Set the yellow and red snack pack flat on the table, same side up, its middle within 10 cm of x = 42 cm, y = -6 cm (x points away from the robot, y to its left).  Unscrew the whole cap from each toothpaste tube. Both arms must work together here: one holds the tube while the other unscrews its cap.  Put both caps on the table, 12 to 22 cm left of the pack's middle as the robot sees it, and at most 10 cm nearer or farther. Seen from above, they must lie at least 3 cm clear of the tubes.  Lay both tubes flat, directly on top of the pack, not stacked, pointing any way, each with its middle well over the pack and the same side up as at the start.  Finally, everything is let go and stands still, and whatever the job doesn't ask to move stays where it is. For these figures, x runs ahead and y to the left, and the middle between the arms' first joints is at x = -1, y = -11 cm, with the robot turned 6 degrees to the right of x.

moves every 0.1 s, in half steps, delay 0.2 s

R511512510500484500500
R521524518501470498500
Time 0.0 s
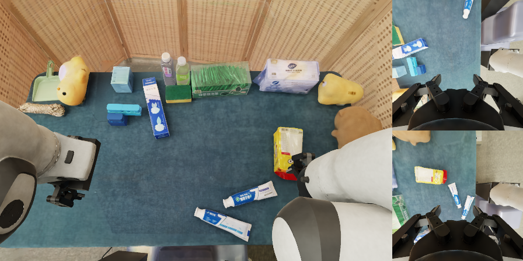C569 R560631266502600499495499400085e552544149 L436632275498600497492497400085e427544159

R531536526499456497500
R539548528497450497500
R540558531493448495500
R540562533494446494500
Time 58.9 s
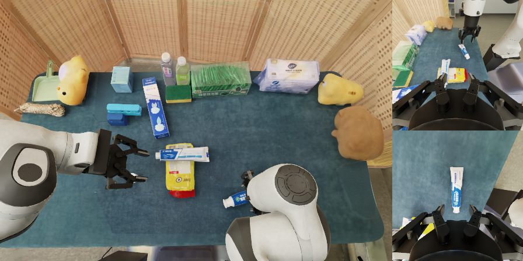C569 R545675266501600500529500404066e559537179 L469646284571570500501499400057e404541184

R499496504
R499496504
R499496504
hold
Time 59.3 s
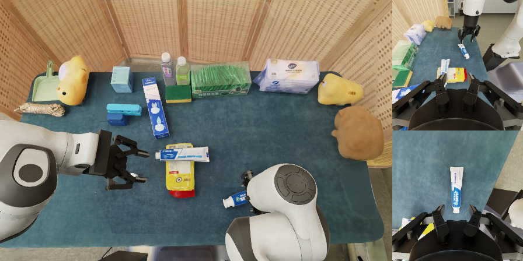C569 R545675266501600500529500404066e559537179 L468646284571571500500499400057e404541184

hold
hold
hold
hold
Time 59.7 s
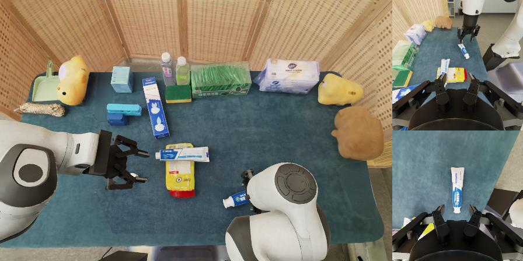C569 R545675267501600500529500404066e559537180 L469646284571571500500499400057e404541184

R503530499
R504560499
R506570502
R508588501
R509592499
R509586499
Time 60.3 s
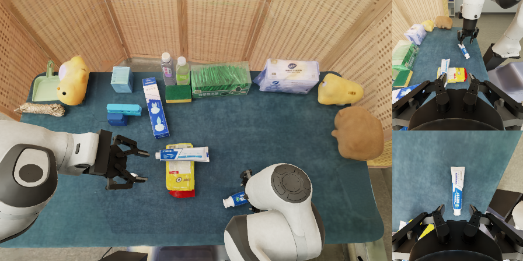C569 R545682267501600500529500404066e557537188 L468646284571571500500499400057e404541184

R506560500
R504548501501500504494
R500536506502500505494
R499530510503500503494
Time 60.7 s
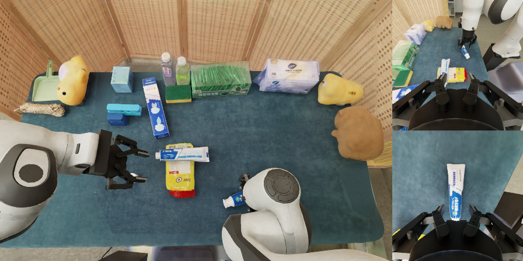C569 R547694266502600498529498404063e553538203 L468646284571571500501499400057e404541184

R499528510
R499526508
R501522509
R499522508
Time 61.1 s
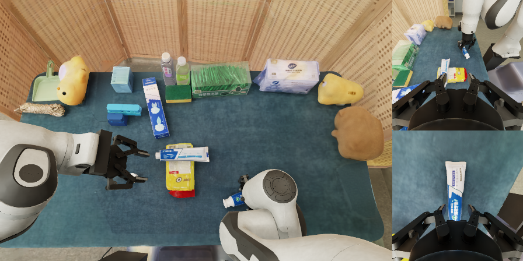C569 R547698266501600498530498405060e551540209 L468646284571571500501499400057e404541184

R499520508
R497520508
R499514508
R502508507
